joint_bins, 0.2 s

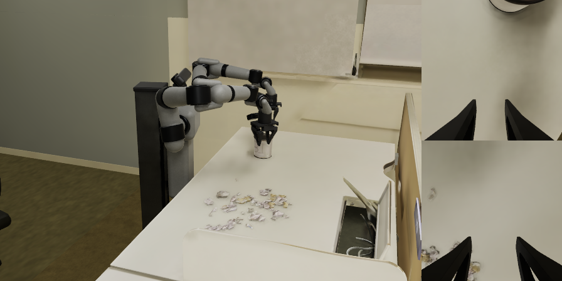R joints -103 50 -79 -120 17 24 -79, 391 -44 150, -1 0 -100, 82 57 0, 44. L joints -46 100 -27 -129 17 21 -83, 418 320 130, 0 -10 -99, -100 -2 0, 28. Torso joints 517. Base. Camera 393 -1880 823, -11 93 -34, 99 12 0

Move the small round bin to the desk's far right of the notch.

134 163 128 122 115 101 120 124 115 136 118 97 147 152 142 80 128 128 128 128
